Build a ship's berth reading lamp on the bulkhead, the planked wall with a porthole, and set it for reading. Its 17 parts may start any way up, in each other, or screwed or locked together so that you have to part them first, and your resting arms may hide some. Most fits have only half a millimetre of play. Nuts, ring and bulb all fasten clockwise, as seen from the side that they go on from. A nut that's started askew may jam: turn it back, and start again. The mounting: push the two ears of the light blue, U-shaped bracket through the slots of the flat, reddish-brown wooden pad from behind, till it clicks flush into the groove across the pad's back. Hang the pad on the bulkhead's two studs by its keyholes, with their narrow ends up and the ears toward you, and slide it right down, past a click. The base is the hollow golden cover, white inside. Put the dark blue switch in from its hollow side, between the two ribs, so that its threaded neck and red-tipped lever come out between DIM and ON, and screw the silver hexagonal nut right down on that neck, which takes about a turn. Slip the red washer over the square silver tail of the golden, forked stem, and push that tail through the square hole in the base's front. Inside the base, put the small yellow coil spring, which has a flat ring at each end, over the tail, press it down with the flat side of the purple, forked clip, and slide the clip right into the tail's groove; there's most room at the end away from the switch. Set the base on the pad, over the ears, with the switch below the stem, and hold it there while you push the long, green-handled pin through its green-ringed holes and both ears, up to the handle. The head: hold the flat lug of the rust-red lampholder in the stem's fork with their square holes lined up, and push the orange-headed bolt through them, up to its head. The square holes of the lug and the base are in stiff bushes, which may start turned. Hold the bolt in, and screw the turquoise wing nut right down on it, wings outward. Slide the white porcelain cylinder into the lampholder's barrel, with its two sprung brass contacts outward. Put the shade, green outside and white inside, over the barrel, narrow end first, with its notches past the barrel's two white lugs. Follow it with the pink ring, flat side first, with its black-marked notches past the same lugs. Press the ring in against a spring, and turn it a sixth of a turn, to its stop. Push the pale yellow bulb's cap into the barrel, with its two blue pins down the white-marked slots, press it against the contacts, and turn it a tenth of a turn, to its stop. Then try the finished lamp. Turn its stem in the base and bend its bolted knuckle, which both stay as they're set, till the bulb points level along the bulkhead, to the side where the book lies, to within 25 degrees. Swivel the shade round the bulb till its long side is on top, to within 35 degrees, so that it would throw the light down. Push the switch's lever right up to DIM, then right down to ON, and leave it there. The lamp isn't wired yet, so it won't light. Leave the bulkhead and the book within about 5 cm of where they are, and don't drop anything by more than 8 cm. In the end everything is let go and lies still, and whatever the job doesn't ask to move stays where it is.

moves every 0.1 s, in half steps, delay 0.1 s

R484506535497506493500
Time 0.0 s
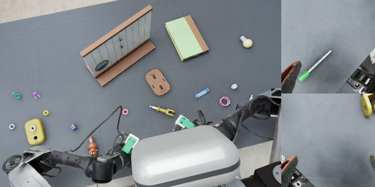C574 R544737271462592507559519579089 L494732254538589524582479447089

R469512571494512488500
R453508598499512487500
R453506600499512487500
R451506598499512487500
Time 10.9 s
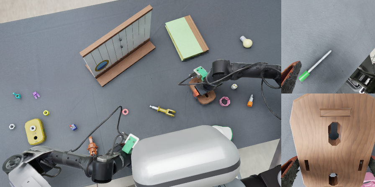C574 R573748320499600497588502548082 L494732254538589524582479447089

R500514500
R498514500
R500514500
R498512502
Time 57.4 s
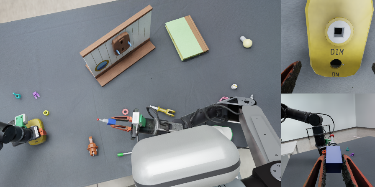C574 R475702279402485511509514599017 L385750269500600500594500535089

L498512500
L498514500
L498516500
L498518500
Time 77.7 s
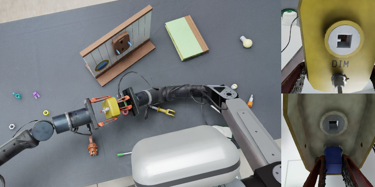C574 R478696292427443462533519408017 L477696292588532536469481593072

hold
hold
hold
L504502501502498502490
L507504504
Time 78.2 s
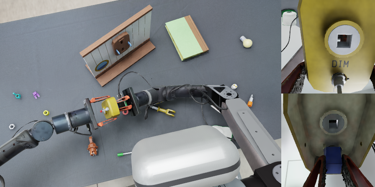C574 R478696293426444462533519408017 L476697293587532537468481593072

L511502505502498502490
L514502503
L510500502
L508500500
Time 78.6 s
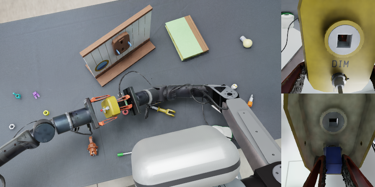C574 R478697293426444463533519407017 L476697294586534539466480592072

L506500499
L506498499
L506498501
L506498501
L504498499
hold
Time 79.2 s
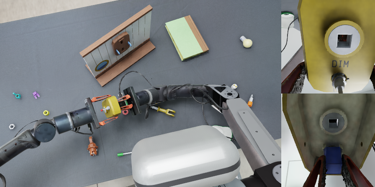C574 R478697293426444463533519407017 L477697294586533539466480592072

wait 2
L502502502
L503502505498500500490
L506504508
L507504506
L505502503
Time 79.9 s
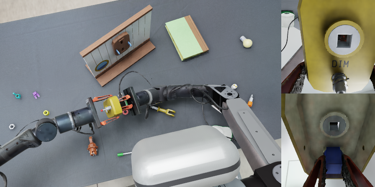C574 R478696293426444463533519407017 L478697294586533538467481592072

L504500501
hold
hold
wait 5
L502500500500500500519
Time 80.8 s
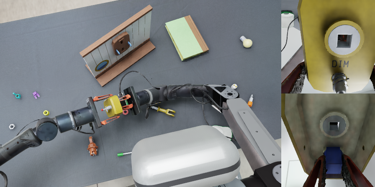C574 R479697294426444463533519407017 L478697294586533538467481592072

L502500500500500500519
L500500500500500500513
R505500503 L494502499
R505500503 L494502499
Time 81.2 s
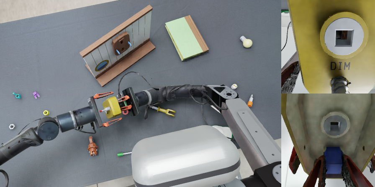C574 R477697293426444462533519407017 L480697294587533538467481593088

R505502505 L496502501
R503502505 L496502501
R502502502
hold
hold
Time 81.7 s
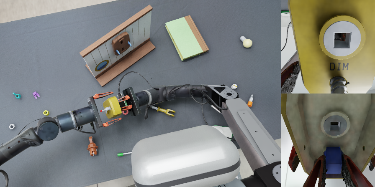C574 R478697293426444462533519407017 L479697295586533538467481592088

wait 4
L458484484
L418470471
L389486475496492509500
L387506484492488517500
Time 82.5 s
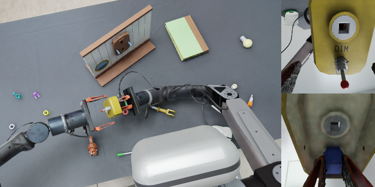C574 R478697293426444462533519407017 L468695289586535537468482593088

L392528490487490522500
L394540496484488523500
L398544499484488525500
L398546497484490525500
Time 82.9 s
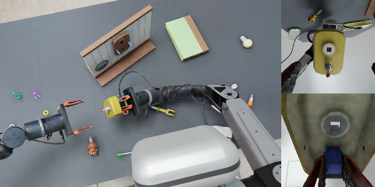C574 R478697293426444462533519407017 L448702287577552537464487592088

L398544497484490525500
L400544500484490525500
L404544499484490523460
L405544501484490523460
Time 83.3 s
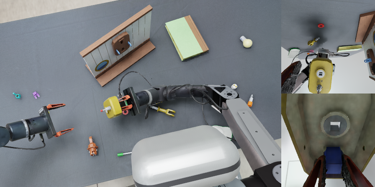C574 R478697293426444462533519407017 L428712286564568535460491591075

L404546499484492525466
L404546499482492525485
L406546497483490523495
L410546500483492523500
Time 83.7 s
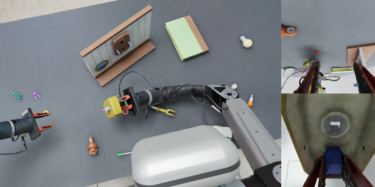C574 R478697293426444462533519407017 L410721285551581530456494590041

L408548498483492523500
L410548500483492523500
L410548498483492523500
L412550498483492523500
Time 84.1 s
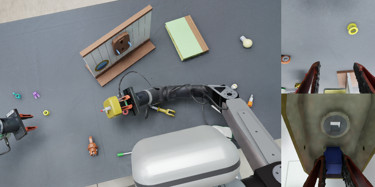C574 R478697293426444462533519407017 L388730284532592522450496587041

L413552497481492522500
L413552497480494524500
L414552499482494525500
L416552501483494523500
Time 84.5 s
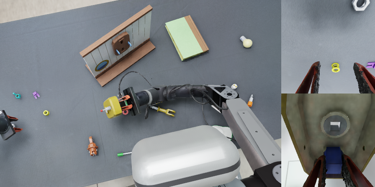C574 R478697293426444462533519407017 L370738283516598513445498584041

L416552499481494522500
L418552500481492522500
L458534505489496512500
L496518507
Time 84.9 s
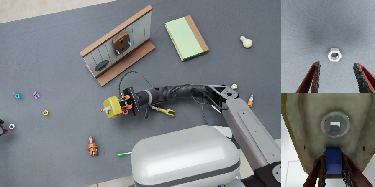C574 R478697293426444462533519407017 L351747281499600502441498580041

L509506504
L508504502
L506504501
L506504499
L506504501
hold
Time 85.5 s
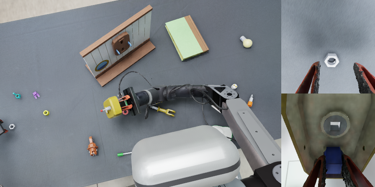C574 R478697293426444462533519407017 L351748282498600501441498580041

hold
hold
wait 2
L510510502501508496500
L518518504503514495500
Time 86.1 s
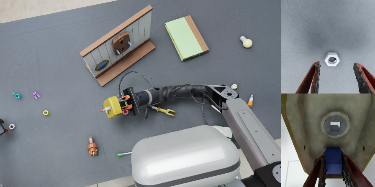C574 R478697293426444462533519407017 L352749282499600501442499582041

L519522506503512495500
L509514504502506498500
L503512503
L500514502
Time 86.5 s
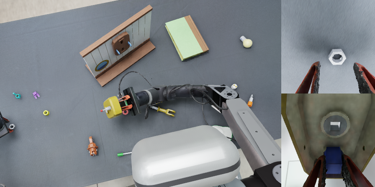C574 R478697293426444462533519407017 L355752282502600502448499585041

L500516500
L500516502
L500516502
L500514502500502500500
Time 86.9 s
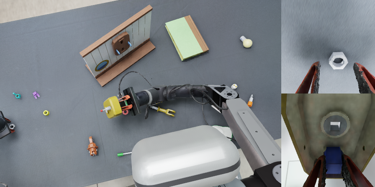C574 R478697293426444462533519407017 L355755283502600502448499585041

L500508502
hold
hold
hold
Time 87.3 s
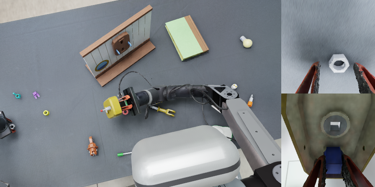C574 R478697293426444462533519407017 L355756283502600502449500586041

L498502502
L498504500
L500506500
L502506500
L502508502
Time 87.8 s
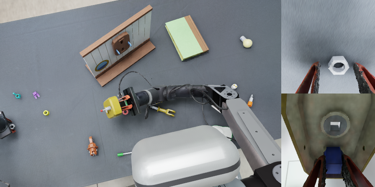C574 R478697293426444462533519407017 L355757283502600502449499586041

L500508502
L500500500
L500500500
hold
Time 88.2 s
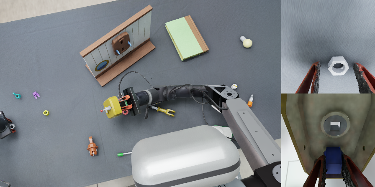C574 R478697293426444462533519407017 L355757283503600502448499586041

hold
L500500500500500500465
L500500500500500500465
L500500500500500500480
L500500500500500500484
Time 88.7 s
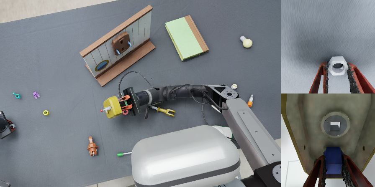C574 R478697293426444462533519407017 L355757283503600502448499586023

L500500500500500500484
L500500500500500500484
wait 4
L500500500500500500514
L500500500500500500511
L500502500500516500507
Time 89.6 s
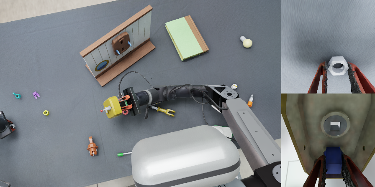C574 R478697293426444462533519407017 L355757283503600502448499586033

L500502500502532500500
L498502500502532500500
L494502499502530502500
L495502497500528502500
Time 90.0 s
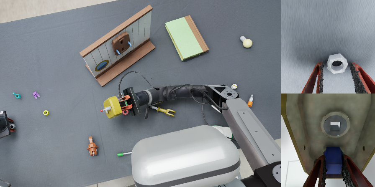C574 R478697293426444462533519407017 L355757283504600503470498595033

L495504497500530502500
L495504497502528502500
L493504496502524502500
L493504496500512502500
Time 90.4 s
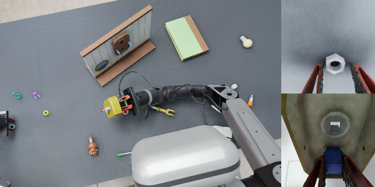C574 R478697293426444462533519407017 L355757283504600503489498599033

L493504496
L495504495
L495504495
L495504495
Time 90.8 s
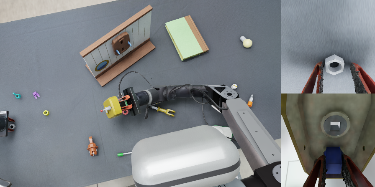C574 R478697293426444462533519407017 L355757283504600503492497600033

L495504495
L497504495
L497504495
L497504497500500502473
L497502497500500502473
L500502502502500500486
L502502500502500500486
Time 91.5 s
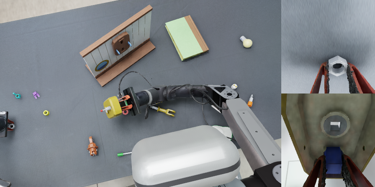C574 R478697293426444462533519407017 L354757283503600502492498600021

L500502500500500500486
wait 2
L504502501
L504502501
L504502501
L504502501
L504502501
L504502501
R538504531492506498490 L513460497498500498490
R575506560484510498490 L524418493499498496490
